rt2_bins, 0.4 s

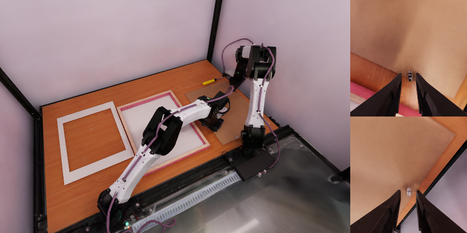R 378 -531 23, 0 1 -100, 40 -92 -1, 28. L 193 -246 24, 17 -35 -92, -91 -41 -1, 26. Camera -250 178 782, 59 -29 -76, -44 -90 0

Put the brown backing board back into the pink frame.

0 128 128 127 128 128 128 177 128 129 127 128 128 128 179
